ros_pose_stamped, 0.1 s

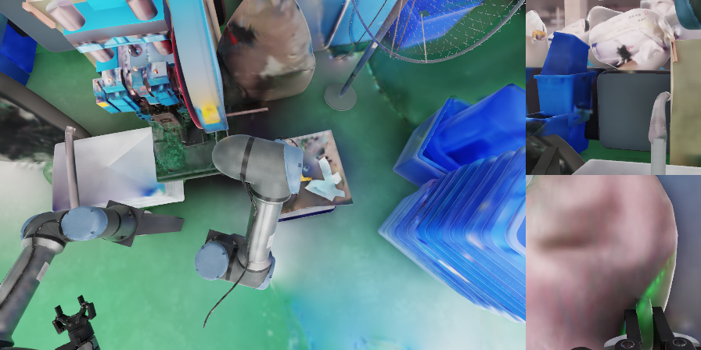R 473 -344 -129, 0 0 -100, -97 -26 0, 9. L -341 310 63, 76 63 15, 64 -77 0, 87. Camera 160 -364 1118, 19 6 -98, 27 -96 0
right_pose: {position: {x: 0.4730, y: -0.3436, z: -0.1286}, orientation: {x: 0.794, y: -0.608, z: 0.000, w: 0.002}}
right_gripper: {position: 0.0095}
left_pose: {position: {x: -0.3415, y: 0.3103, z: 0.0630}, orientation: {x: -0.614, y: -0.224, z: -0.712, w: 0.256}}
left_gripper: {position: 0.0875}

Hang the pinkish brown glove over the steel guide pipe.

right_pose: {position: {x: 0.4740, y: -0.3433, z: -0.1205}, orientation: {x: 0.799, y: -0.602, z: -0.001, w: 0.003}}
right_gripper: {position: 0.0000}
left_pose: {position: {x: -0.3416, y: 0.3104, z: 0.0632}, orientation: {x: -0.614, y: -0.224, z: -0.712, w: 0.256}}
